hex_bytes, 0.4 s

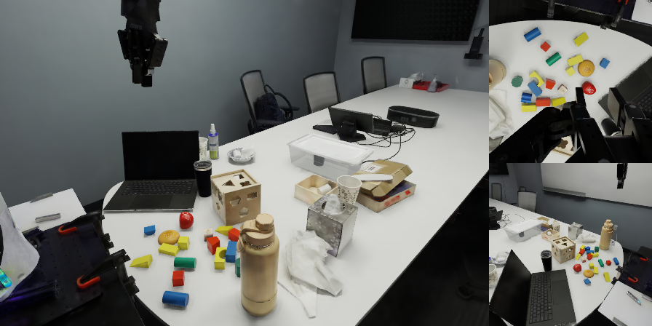R -217 97 607, -16 99 -1, -76 -12 64, 30. Camera 635, -1 44 90, 100 1 0

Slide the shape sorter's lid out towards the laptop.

3837E99E08837E74CDFFE
